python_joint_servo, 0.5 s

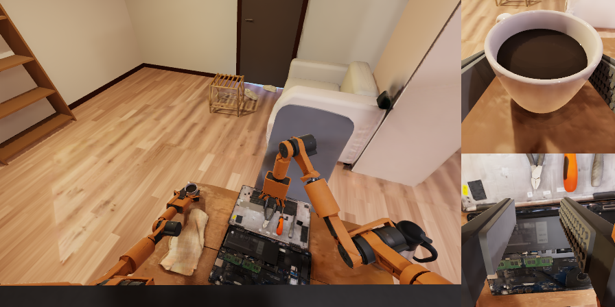R joints 141 -94 -110 -64 14 114 46, 479 -160 201, 1 0 -100, -42 -91 0, 36. L joints -105 -106 92 -39 8 -6 9, 683 210 31, 85 -23 -47, -26 -97 0, 71. Torso joints 120. Base. Camera 55 1 928, 71 0 -70, 0 -100 0
right.servo_j([2.469, -1.634, -1.912, -1.119, 0.246, 1.981, 0.797])
right.gripper.move(0.036)
left.servo_j([-1.824, -1.847, 1.606, -0.685, 0.137, -0.106, 0.161])
left.gripper.move(0.071)
torso.move(0.120)
base.move(0.000, 0.000, 0.000)

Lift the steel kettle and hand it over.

right.gripper.move(0.038)
left.servo_j([-1.488, -1.794, 1.769, -1.372, 0.167, 0.249, 0.079])
left.gripper.move(0.072)
base.move(0.000, 0.000, -0.001)
